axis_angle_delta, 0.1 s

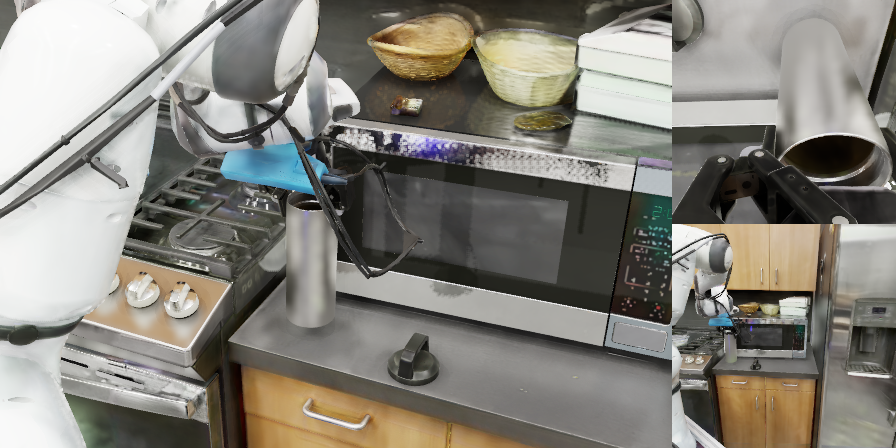R 556 368 199, 26 14 -95, -47 88 0, 75. Camera -93 -521 780, 54 69 -47, 79 -62 0

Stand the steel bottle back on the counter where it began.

position: -0.3 0.1 -1.3; rotation: 0.28 -0.82 -0.50 1.0; gripper: 3.5
